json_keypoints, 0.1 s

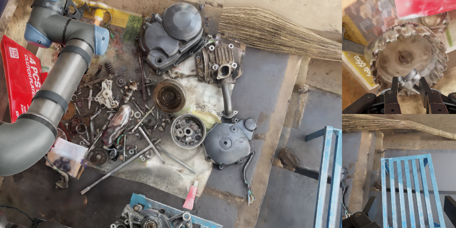R 370 -459 446, 50 1 -87, 2 -100 -1, 88. L 712 600 85, 6 27 -96, -89 44 7, 30. Camera 265 75 1532, 16 4 -99, 27 -96 0
{"right": {"points": [311.0, -460.2, 550.3, 369.5, -404.7, 446.5, 371.3, -512.3, 445.8]}, "left": {"points": [705.1, 567.7, 200.2, 689.6, 611.4, 86.7, 734.6, 589.0, 83.1]}}

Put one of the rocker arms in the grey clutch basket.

{"left": {"points": [705.6, 576.8, 168.0, 703.3, 613.8, 53.5, 721.1, 604.9, 52.0]}}
